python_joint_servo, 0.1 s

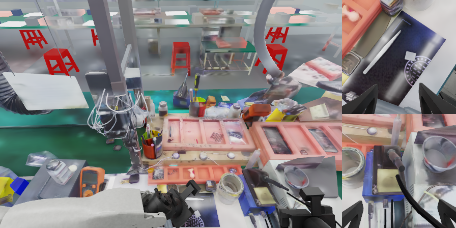R joints 43 -37 -8 142 -44 -41 -32, 360 -319 221, 79 -9 -61, 0 -99 14, 89. L joints 50 50 -91 -122 78 41 -32, 389 14 121, 31 -41 -86, -80 -60 0, 50. Torso joints -256. Base. Camera 158 60 789, 74 1 -67, 1 -100 0
right.servo_j([0.759, -0.654, -0.133, 2.475, -0.761, -0.719, -0.557])
right.gripper.move(0.089)
left.servo_j([0.869, 0.874, -1.596, -2.137, 1.358, 0.720, -0.560])
left.gripper.move(0.050)
torso.move(-0.256)
base.move(0.000, 0.000, 0.000)

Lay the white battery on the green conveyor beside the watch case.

left.servo_j([0.879, 0.808, -1.613, -2.085, 1.342, 0.752, -0.547])
base.move(0.000, 0.000, 0.001)
